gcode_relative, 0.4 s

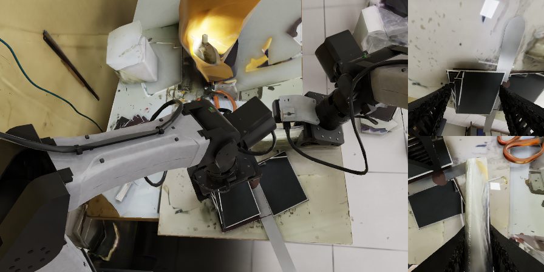R 314 -88 44, -3 47 -88, 100 6 -1, 34. L 215 59 40, 3 -1 -100, 40 -92 2, 81. Camera 5 -7 690, 43 16 -89, 6 -99 -15

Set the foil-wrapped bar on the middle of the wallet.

T1 G91 G1 X0.0 Y0.0 Z0.0 A0.0 B0.0 C0.0 S0.0
T2 G91 G1 X0.3 Y0.0 Z0.1 A0.2 B0.0 C0.4 S70.6
